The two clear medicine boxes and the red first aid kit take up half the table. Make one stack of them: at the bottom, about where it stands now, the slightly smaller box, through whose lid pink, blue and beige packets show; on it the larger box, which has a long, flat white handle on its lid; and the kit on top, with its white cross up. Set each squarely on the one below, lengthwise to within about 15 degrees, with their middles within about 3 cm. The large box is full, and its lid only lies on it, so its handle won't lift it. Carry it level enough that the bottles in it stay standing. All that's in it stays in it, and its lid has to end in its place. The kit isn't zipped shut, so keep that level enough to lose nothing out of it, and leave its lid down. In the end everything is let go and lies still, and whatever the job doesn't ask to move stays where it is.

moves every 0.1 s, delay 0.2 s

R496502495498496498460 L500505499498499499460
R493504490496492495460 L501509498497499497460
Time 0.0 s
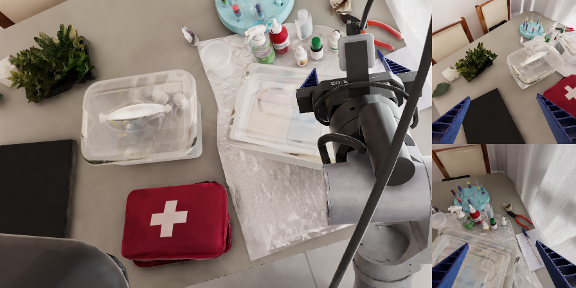C569 R508660323494556583600502506104e512657217 L346632286535558574590500457104e339590172

R487507481492484491472e539491501 L502518496493498494460
R481509474489478488491e551486504 L502525495491496492460
R477512465488471485500 L505535493487494489460
R471513460487466486500 L506542492483492486460
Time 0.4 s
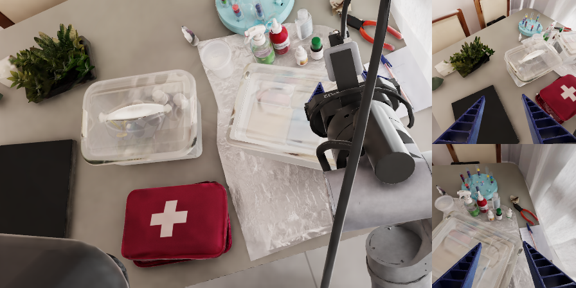C569 R503663315484566573596493527063e521655218 L347638284537561570591490460042e337589174

R470514456488464487500 L510549490478489483474
R469514454489463489500e540476508 L514553489475486482491
R469517455491464492500e539475505 L519556486472483482500
R471518458493466494500 L521556485470481481500e481491540
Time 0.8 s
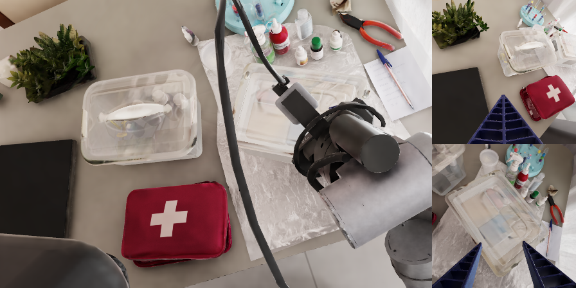C569 R492668299467580550571486569063e533649221 L350654282542569559590463478000e333586181

R472520463494471497500 L523552484469480482500e482493545
R474520469495475498500e514487506 L523548486469479485500
R475522474496479500500e514487506 L523543486469478487500
R477524477497481500500 L523539485469477489500
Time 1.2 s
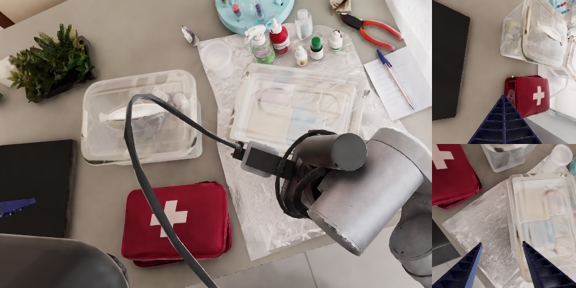C569 R478677281455587522527491596063e542643222 L361679275549579537573440532000e325581201

R477526481497484501500 L522535485468477491500
R478526485497486501500e496502506 L518528486473481494500
R488516491498493500500e501498506 L509520491481486497500
R489518493499494500500 L513519492480483497500
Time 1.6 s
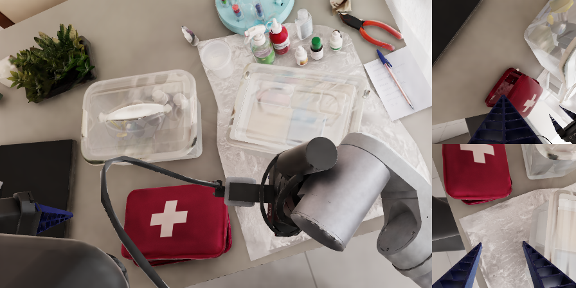C569 R469687274450587507503494600063e544641224 L371692269552584518548454575000e322580221

R492513497499496500500 L511513495485488498500
R488518494498495501500 L515514493482486498500
R483525496499494501500 L517519490473478499500
R480533494498494501500 L521521487469475499500
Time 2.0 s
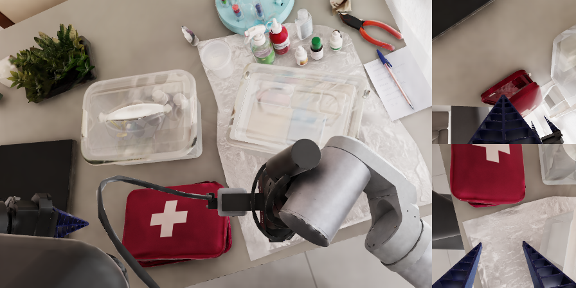C569 R465692272450586502496495600063e542643225 L375699266552585506527477593000e322587227

R483530496499495501500 L517517490473478501500
R486527498499496500500 L514514491477481502500
R491519499 L509509494484487501500
R494513499e500498507 L506507496490492501500
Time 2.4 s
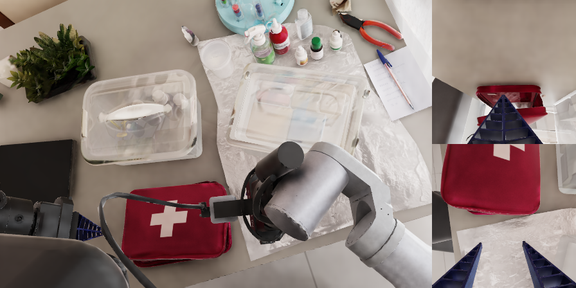C569 R457704270448586497488496599063e538645226 L382706261552585489493517598000e323597230

R497507500e503496506 L502504499495496501500
R500503499
hold
hold
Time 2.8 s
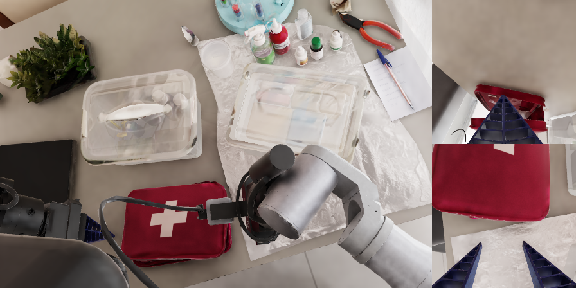C569 R456707270449586497488496599063e536646227 L384708260552584485487526596000e324601232

hold
R494505499 L506504501
R488509498 L511509501
R483513496499499501500 L515512502
R481515496 L516514503
R483510497 L516508503
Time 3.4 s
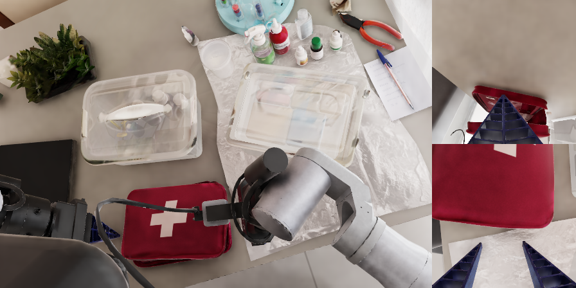C569 R452710269448585496487497599063e534647228 L387711260552584484487526596000e324605232

R484503497e494501509 L514502502
R487498498500500501500e498498509 L512498502500500498500
R488495498501499502500 L513496501500499497500
R486493497500499504500 L515495502501499496500
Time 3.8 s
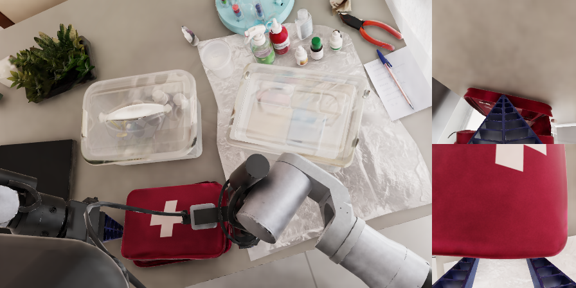C569 R447713268449586496487497599063e530649229 L391714261552584484487526596000e325608234

R483492496500499505500 L518493502501500496500
R484489497500499505500 L517490502501500496500
R484486497500499505500 L517487502501500496500
R484482497500499505500 L516484502500500496500
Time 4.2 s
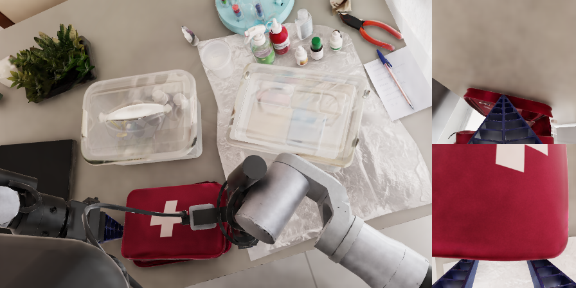C569 R447713268449586496487497599063e531648230 L391713261552584485486526596000e325608234

R485480497500499505500 L516482502500499495500
R485481497501499505500 L516484502501499495500
R484484497501499505500 L516487502501500496500
R484488497500499505500 L516490502500500496500
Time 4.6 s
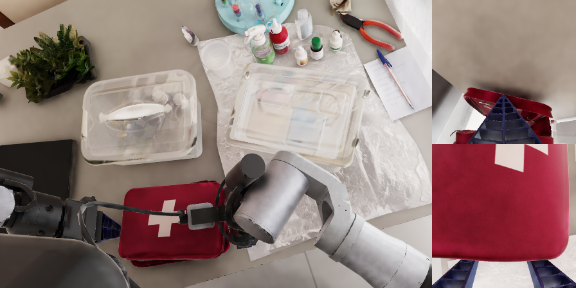C569 R447710268449586496487497599063e531648230 L391710261552584485486526596000e325606234

R484489498500499505500 L516491502500500496500
R484490497500499505500 L516492502501500496500
R484490497500499505500 L516493502501500496500
R484490497500499505500 L516493502501500496500
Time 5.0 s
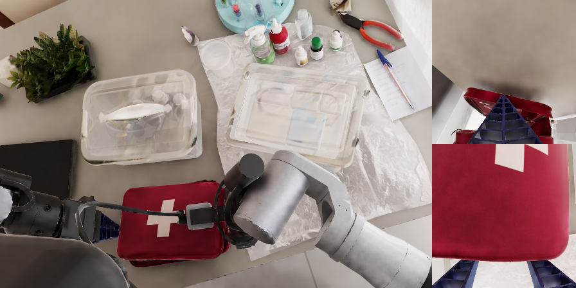C569 R447709268449586496487497599063e531648231 L391709261552584485486526596000e324604233

R484491497500499505500 L516493501500500496500
R484491497500499505500 L516493501500500496500
R484491497500499505500 L516493501500500496500
R484486497500499505500 L514489503501499496500
R484482497500498505500 L512484504501499497500
R483473498500498505500 L511476505501499497500
R484467498500499504500 L510470505501500496500
R484458500501498504500 L509461506501500496500
R483452500501498504500 L508454505
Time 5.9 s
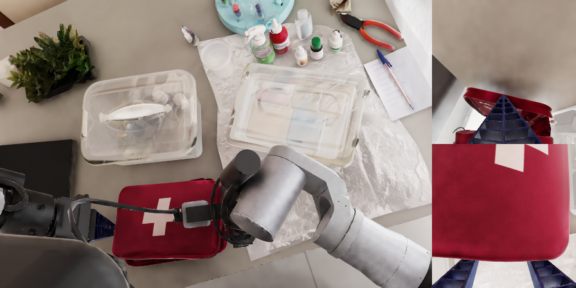C569 R446702269449586495487498599063e531647234 L391703262552584485486526596000e324598233

R484449502501498504500 L507451506
R484448502501498504500 L506451505
R484455506501498504500 L505458508
R484462509501498504500 L505465511500501498500
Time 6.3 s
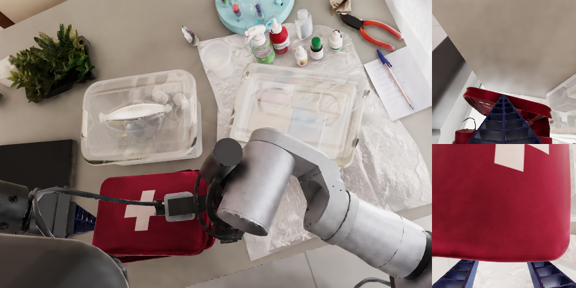C569 R444685270449586495487498599062e529643242 L389685264553584486486525596000e323584233

R483471515501499504500e497481529 L504473518
R482476521501499504500e498478529 L503478525502501498500
R481483529501500504500 L503485534505501497500
R480488534500500504500 L502489540507502497500
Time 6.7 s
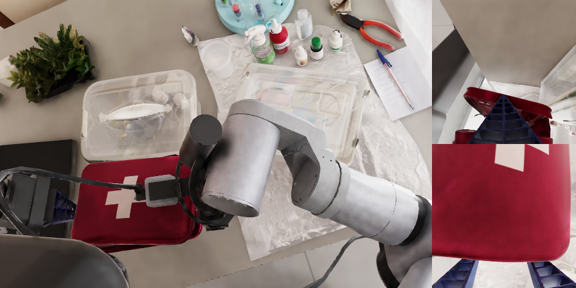C569 R442675277449586495487497599062e526638252 L386675270552584485487525596000e324578234

R478491540500500504500 L501492547509502497500
R477492544500501504500e481483524 L500493552510503497500
R476493546500501504500e479481524 L500494554510503497500
R475493547501501504500 L501493555510503496500
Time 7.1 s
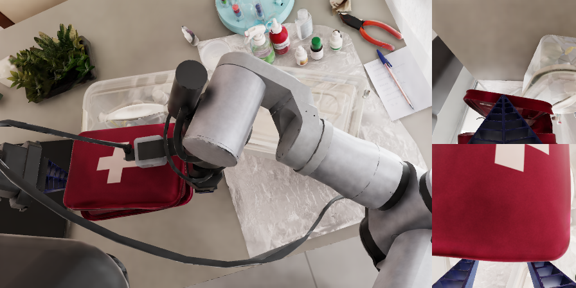C569 R438673293449586496488498599062e521631261 L382674287551586492491515598000e324587238

R475494542500501504500 L502495550509503496500
R476496538500501503500 L504496546508503496500
R478499530500500504500 L506500537506503496500
R480502523500500504500 L508503529505502496500
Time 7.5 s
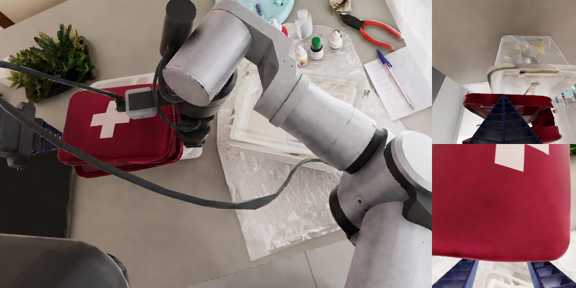C569 R433674312449586498490497599062e513625268 L378674307551586500495503600000e327598245

R482503512500500504500 L511504518503501496500
R483502505500499504500 L512503510501501496500
R484501500501499504500 L513503504500501496500
R485500498501499503500e499496502 L513502502500501496500
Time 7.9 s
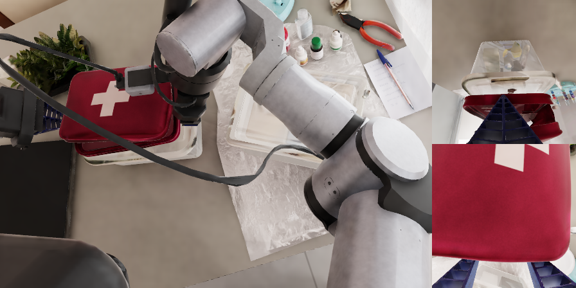C569 R431677319448586498491497600062e507622271 L376678315551586503496499600000e330604250

R485497497500499504500e500495503 L514499501500502496500
R486494498500498504500 L515496501500502496500
R486493498501498504500 L514495501501501497500
R486493497501499503500 L514495501501501497500
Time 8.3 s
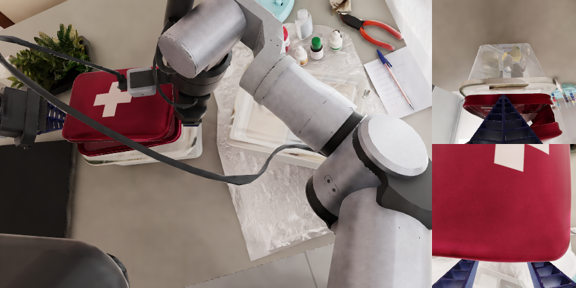C569 R431679319449586498492498600062e507621271 L376680316551586502496500600000e331606251

R485492497501499504500 L514494501501501496500
R485492497501498504500 L514494501501502496500
R485492497501498504500 L514494501501502496500
R486492497500498504500 L514494501500501496500
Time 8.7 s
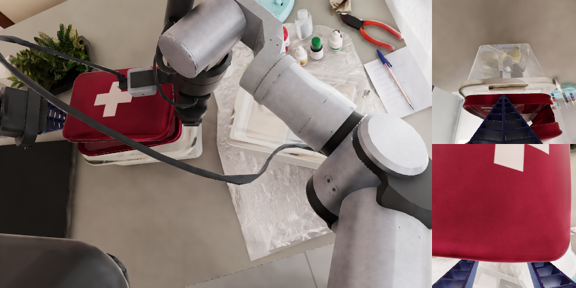C569 R431679319449586498492497600062e507621272 L376680316551586503496499600000e331606251

R486492497500499504500 L514494501500501496500
R485492497500499504500 L514494501501501496500
R485493497501499504500 L514495501501501496500
R485493497501498504500 L514495501500501496500
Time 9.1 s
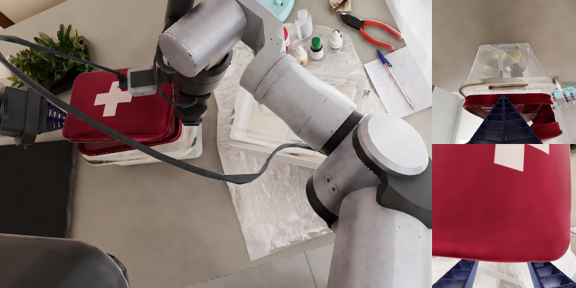C569 R431679319449586498492498600062e507621272 L376680316551586502496499600000e331606251

R485492497501498504500 L514494500500501497500
R486492497500499504500 L514494501500501497500
R486492496500499504500 L514494501501502496500
R486492496500499504500 L514494501501502496500
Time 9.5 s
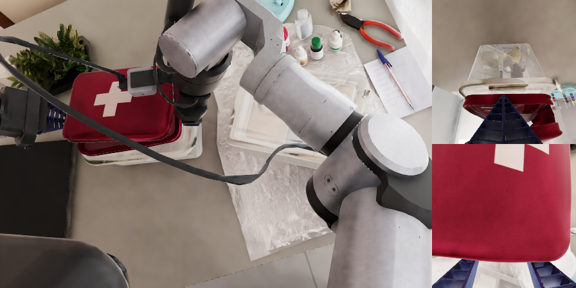C569 R431679319449586498491497600062e507621271 L376680316551586502496500600000e331606251

R486493497501498504500 L514495500501501496500
R486493497501498504500 L515495500500501496500
R486492497500499504500 L514494500500501496500
R486492497500499504500 L514494501500501496500
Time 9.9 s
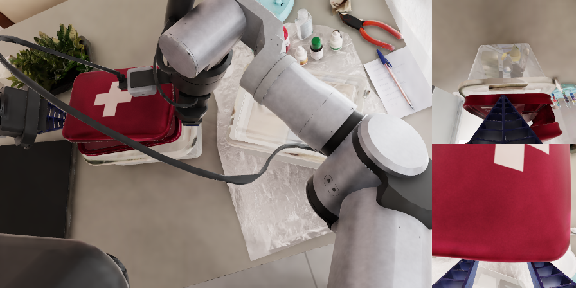C569 R431679319449586498491497600062e507621271 L376680316551586502496499600000e331606251

R486492497500499504500 L514494501501501496500
R486492497500499504500 L514494501501501496500
R490496498500499502500 L509498501501501498500
R495500498 L504501500500500499500
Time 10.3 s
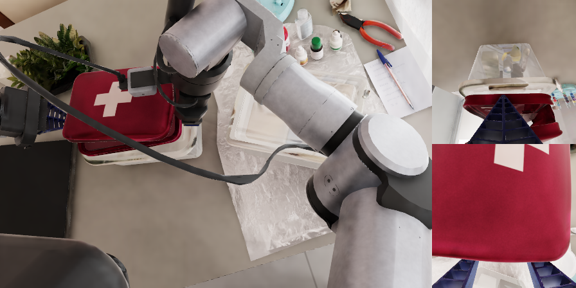C569 R431679319449586498492497600062e508622271 L376680316551586502496500600000e331606251

R504500499500502503500 L497500500501500498500
R513499500500505505500 L489499500502500497500
R522498501500507507460 L481499500503500497540
R527499501500509508460 L477499500504499497540
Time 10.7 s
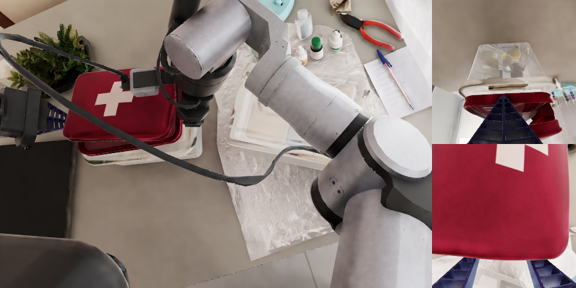C569 R433679319446584500495497600062e512623269 L375680316553584504497498600000e331606250

R522502501500507506460 L482506502506499495540
R516506500500504504471 L488514504506499494540
R511511501501503503484 L496525505507499492532
R511516503500503503500 L500530508509499491517
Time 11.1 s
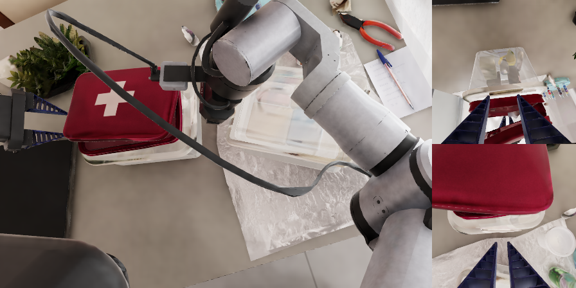C569 R442680320439579505504497600002e521628264 L368682316559580510497490599058e331610248

R501520503500505505500 L507531506507498493500
R493522504500509507500 L513528505505498494500
R488520500500508507500 L515520502504499496500
R488515500500507506500 L513514501502499498500
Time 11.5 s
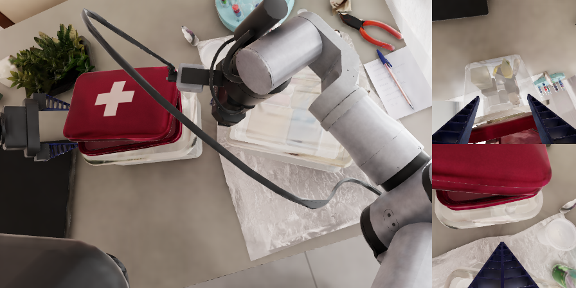C569 R443688322434574511512496599000e523632260 L371694319567572518495479598075e335619248

R493507500500504503500e500504496 L507505501
R498502500e502499500 L503502500
hold
hold
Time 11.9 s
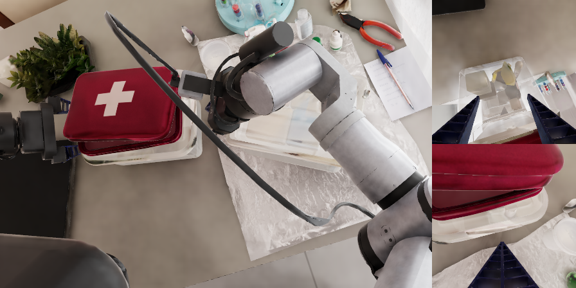C569 R440691322431571515519497598000e522636257 L375697319568570520494478597075e337623248

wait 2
R493506500 L501500500
R488511499 L502500500
R486514498 L503500499
R486514500 L503500499
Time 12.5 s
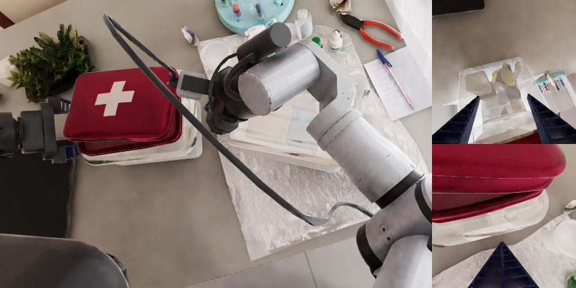C569 R437693322431571515519497598000e521636257 L375698319568570520494478597075e337623247

R490510500 L502500499
R494506500 L502500500
R492499499500499501500 L506498500501501499500
R487494497500498502500 L511496500501501497500
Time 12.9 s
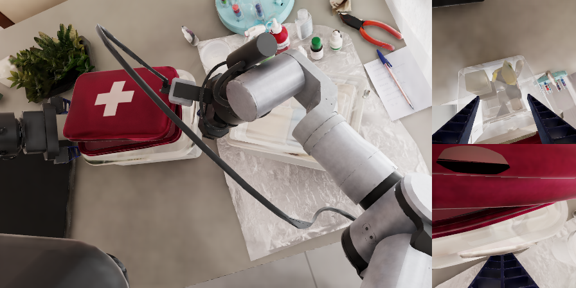C569 R433697322431571515519497598000e517637257 L376698319568570520494478597075e337623247

R484491496500498503500 L513494500500502496500
R481488496501499505500 L517493500500502496500
R482485497501499505500e501496504 L517489501501502496500
R482481497501498505500e502494505 L517485501501502496500
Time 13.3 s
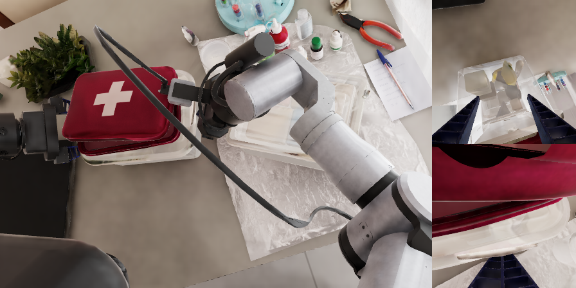C569 R433698321432571515518497598000e517637258 L376698319568570521494478597075e336623247

R482478497501497504500 L516483501501502496500
R481477497501498504500 L515483501501502496500
R482481496501498505500 L516486500501502495500
R482485497502498505500 L517489501501502495500
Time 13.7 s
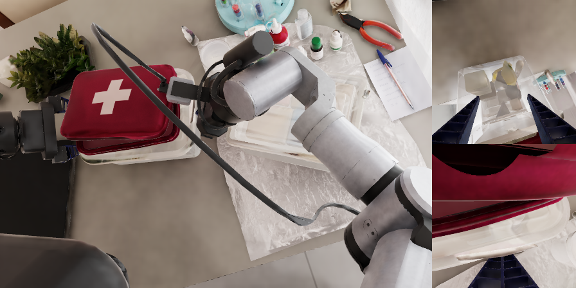C569 R433695321432572515519498598000e518636259 L376695319568571521494477597075e335622246

R483486497501499505500 L517490501501502495500
R483487497501499505500 L517491501501502495500
R483487497501498504500 L517491501501502495500
R483487497501498504500 L517491501500502495500
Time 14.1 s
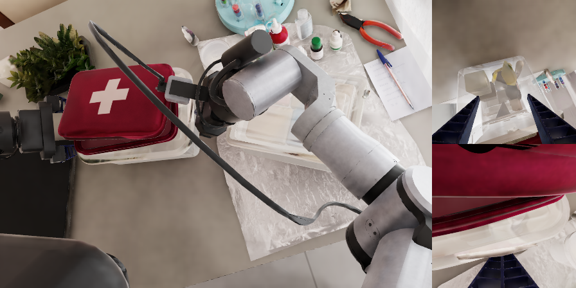C569 R433694321431571515519497598000e518635259 L376695319568570521494477597075e335622245

R483487497501498504500 L517491500500502495500
R483487497501498505500 L517491500500502495500
R483487497501498505500 L517491500500502496500
R483488497501499505500 L517491500500502496500
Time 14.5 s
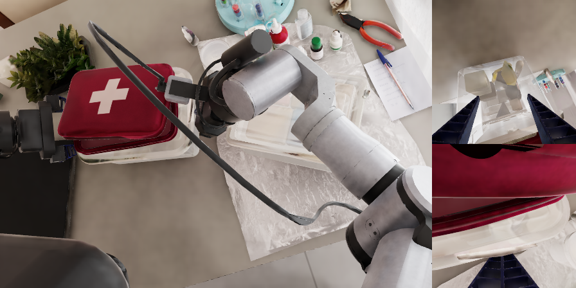C569 R433694321431571515518497598000e518635259 L376695319568570521494477597075e335621246

R483488496500499504500 L517491501501503496500
R482487496500499504500 L517492501501502495500
R482487497501498504500 L516492501501502495500
R482487497501498505500 L516492500501502495500
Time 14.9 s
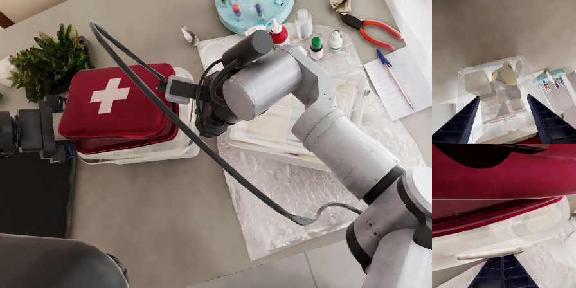C569 R433695321432572515519498598000e518635259 L376694319568570521494477597075e335621246

R482487497501498505500 L516492500500502495500
R482487497501498505500 L516492500500502496500
R483487497501499505500 L517492500500502496500
R483487497501499505500 L517492501501502496500
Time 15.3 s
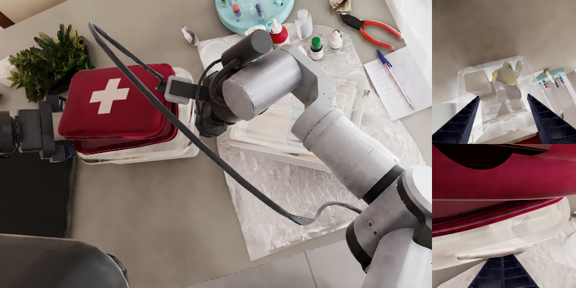C569 R433694321432571515518497598000e518635259 L376695319568570521494477597075e335621246

R482487497501498504500 L516492501501502496500
R482487497501498504500 L516492501501502496500
R482487497501498505500 L516491500501502495500
R482488496501498505500 L516491500501502495500
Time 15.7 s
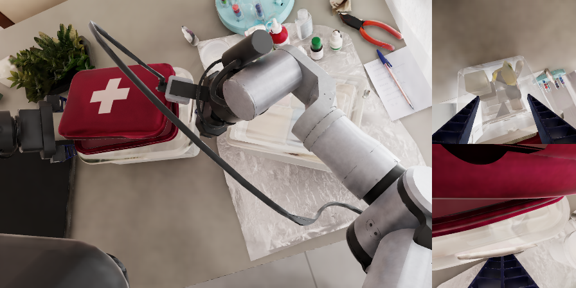C569 R433694322432571515518497598000e518635259 L376695319568570521494477597075e335621246

R482488496500499505500 L516492500500502496500
R482488497500499505500 L516492500500502496500
R482488497501499504500 L517491501501503496500
R482488497501499504500 L517491501501503496500
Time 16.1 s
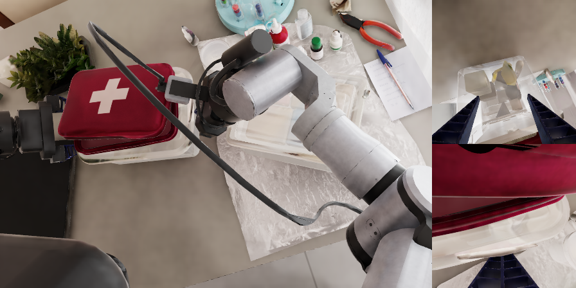C569 R433694322432571515518497598000e518635259 L376695319568570521493478597075e335621246

R482487496501498505500 L516491501501502496500
R481482496501498505500 L517487500500502495500
R480477496501498505500 L517483499500503495500
R481469496501497505500 L517474500501503495500
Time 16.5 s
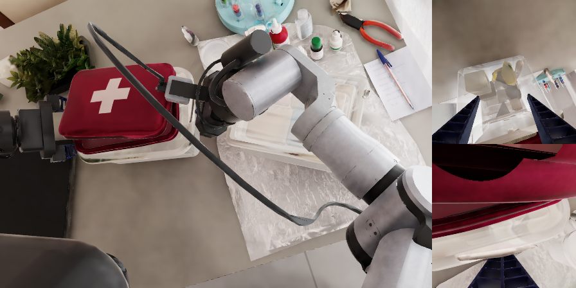C569 R433694322432572515519497598000e519635259 L376694319568570521494477597075e334621245

R482463497501498505500 L517468500501502495500
R482455497501498505500 L517460500501502496500
R482450496502497505500 L516455499501502496500
R484445496502498505500 L516450500502503495500
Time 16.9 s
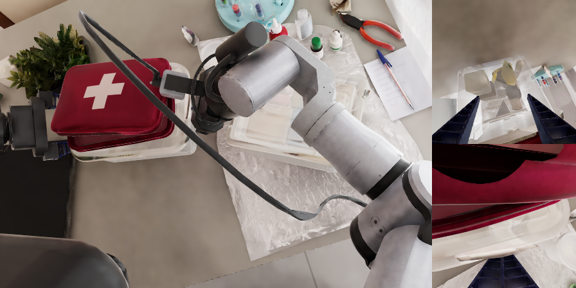C569 R433686321432572514519498598000e520632261 L376686318568571520494478597075e332616244

R485444495501498505500 L517451499501503496500
R490450495502498505500 L521456499501503496500
R495456495502498505500 L525461499501504496500
R501464492501499505500 L530469498500504496500
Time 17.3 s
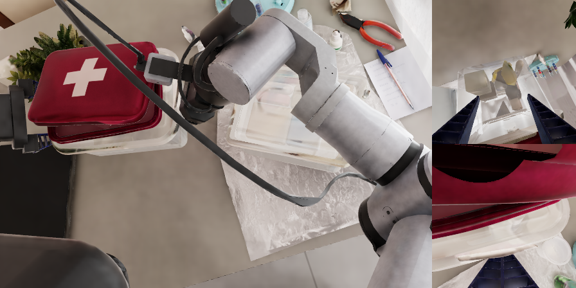C569 R434670322432572516519497598000e524628263 L377670319568570521494477597075e328608242

R505468493502500505500e510499495 L534471499501505496500
R513476492502501504500e515503490 L542477499501506496500
R518481491501502504500 L547483499501507496500
R526486490501503504500 L556487498501508496500
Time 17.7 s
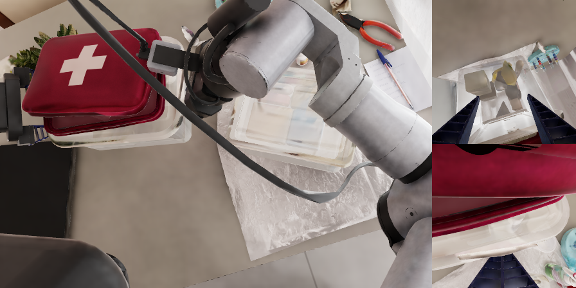C569 R442662320432571518522497597000e531625261 L385662319569570518497478597075e328605244

R532488489501504505500 L561490498500508496500
R535490489501505505500 L565490497500509496500
R535490490502505505500 L565491498501509496500
R536490491502506504500 L566490497501509496500
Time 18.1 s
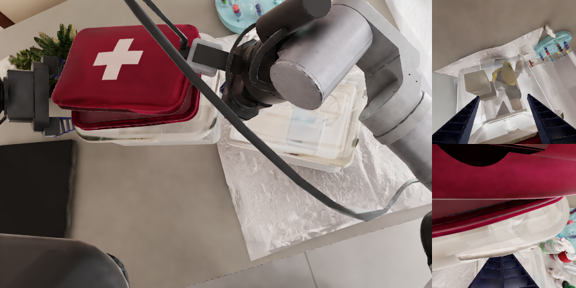C569 R460661317434571523530498595000e542625252 L403661320570570513504478597075e332608251

R536490491502507504500 L566490496500509496500
R536489491502507505500e519503465 L566490496500509496500
R536489491503507505500e516503464 L566490496500509496500
R535490492503507505500 L565490494500509496500
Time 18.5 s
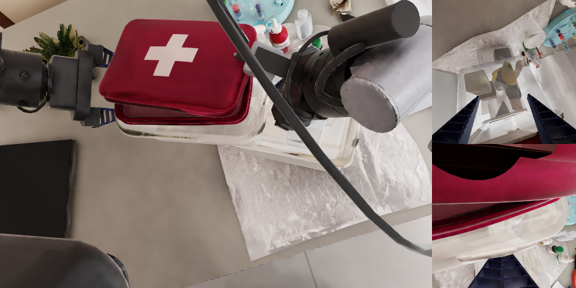C569 R480661314437571530541497591000e553624238 L424661322571570507513477597075e341612261

R535490492502507505500 L565490494500508496500
R530491494502506504500 L560492494499508496500
R526493495503505504500 L556493493499508496500
R517497496503503504500 L547497493500507497500
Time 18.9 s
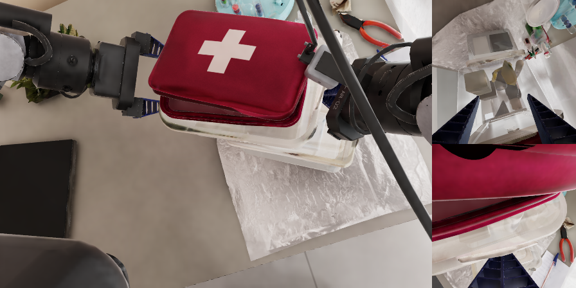C569 R500661310440571538551497586000e559623224 L444661323572570501520477595075e352615270

R512500498502503504500 L542499491499506496500
R502500500502501505500 L531501491499504496500
R496500501502500505500 L525500491499503496500
R491500501501500504500 L519501491499503497500
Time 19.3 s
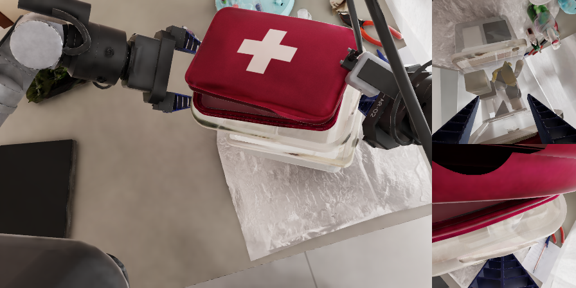C569 R510665308442570541555496584000e561622217 L455664324572570498525477594075e361617275

R490500500501500503500 L516502490499503497500
R489497501502499503500e496508500 L515497490499503497500
R489495501502498503500e496507501 L515494490499503497500
R489495500501498503500 L515494489499503497500
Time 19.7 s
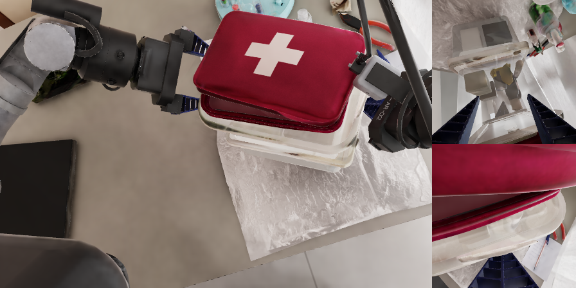C569 R511667308442570542556496583000e560623216 L455667324571570498525477594075e363619275

R489495500501499503500 L515494489499503497500
R489495500501499503500 L515494489499503497500
R489495500501499503500 L515494489499503497500
R489495500501499503500 L515494489499503497500
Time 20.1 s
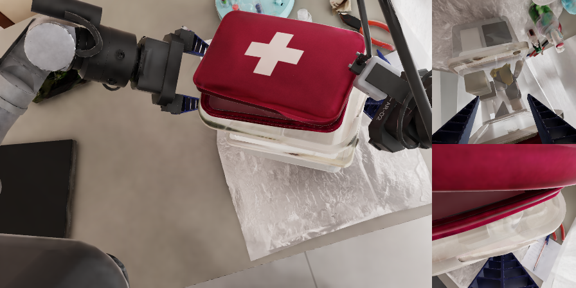C569 R511667308442570542556496583000e560624216 L456667324571570498525477594075e363619275

R489495500501498503500 L515494489499503497500
R492497500501499502500 L510496493499502498500
R496499500 L505498496500501499500
R504499498500500501500 L496498500
R512499496 L488498503500500500500
